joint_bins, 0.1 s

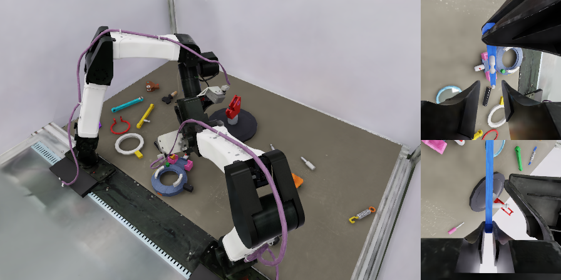R joints 60 76 50 -20 11 -93, 243 -24 162, 49 50 -72, 34 65 68, 11. L joints -31 115 101 -79 41 51, 249 46 149, -38 -54 -75, -89 -1 46, 36. Camera -230 -399 776, 54 42 -73, 60 -80 -1

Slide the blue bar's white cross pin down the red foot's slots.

128 128 128 128 128 128 0 128 128 128 128 128 128 107
